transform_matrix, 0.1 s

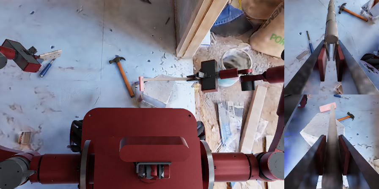R 446 -272 243, 5 81 -59, 100 -6 1, 17. L 481 474 391, 25 -35 -90, -71 -70 8, 11. Camera 21 61 1479, 26 -6 -96, -1 -100 6
right matrix: 0.031 0.998 0.053 0.446 0.589 -0.061 0.806 -0.272 0.807 0.006 -0.590 0.243; gripper: 0.017
left matrix: 0.662 -0.708 0.246 0.481 -0.621 -0.702 -0.349 0.474 0.419 0.078 -0.904 0.391; gripper: 0.011

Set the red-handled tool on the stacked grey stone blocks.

right matrix: -0.016 1.000 -0.020 0.441 0.497 0.025 0.868 -0.270 0.868 0.003 -0.497 0.191; gripper: 0.000
left matrix: 0.662 -0.708 0.245 0.481 -0.621 -0.702 -0.349 0.474 0.419 0.079 -0.904 0.391; gripper: 0.000
